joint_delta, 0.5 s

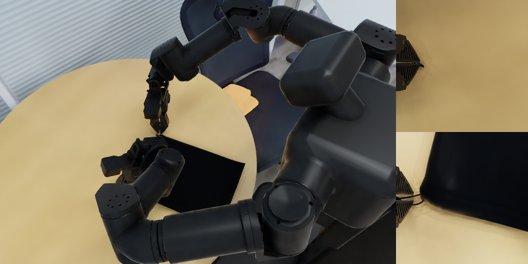R joints -93 -9 124 -63 -38 16 57, 527 -8 30, -5 10 -99, 90 44 0, 8. L joints 97 138 61 -111 144 -57 82, 473 275 33, 22 42 -88, 89 -46 0, 1. Camera 23 483 1008, 32 -47 -82, -83 -56 0

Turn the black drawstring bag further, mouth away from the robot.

R445443455387451643480534 L460527462521581481458499
